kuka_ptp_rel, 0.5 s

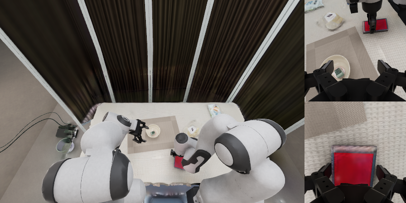R joints -5 6 26 -169 -39 168 28, 256 -111 16, -2 -11 -99, -21 -97 11, 85. L joints 7 -13 -4 -157 -57 124 105, 363 136 180, 0 -68 -73, -97 19 -18, 85. Camera -63 73 1067, 64 2 -77, -1 -100 -3

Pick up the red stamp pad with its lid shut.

R: PTP_REL {A1 -0.77, A2 1.36, A3 -4.31, A4 -1.13, A5 -5.17, A6 5.63, A7 0.05}
R: GRIP(84.6)
L: GRIP(85.0)
